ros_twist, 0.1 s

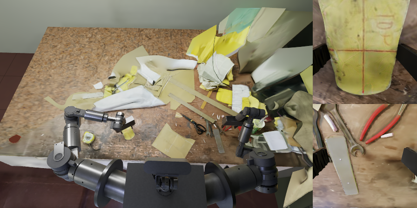R 422 -532 93, 2 2 -100, 0 -100 -2, 96. L 399 300 12, 0 -1 -100, 51 -86 1, 87. Camera -116 38 1419, 48 1 -88, 3 -100 0

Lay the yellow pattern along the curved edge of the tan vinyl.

right_twist: {linear: {x: 0.000, y: 0.000, z: 0.000}, angular: {x: 0.00, y: 0.00, z: 0.00}}
right_gripper: {position: 0.096}
left_twist: {linear: {x: 0.004, y: -0.009, z: -0.001}, angular: {x: -0.06, y: 0.00, z: 0.00}}
left_gripper: {position: 0.076}
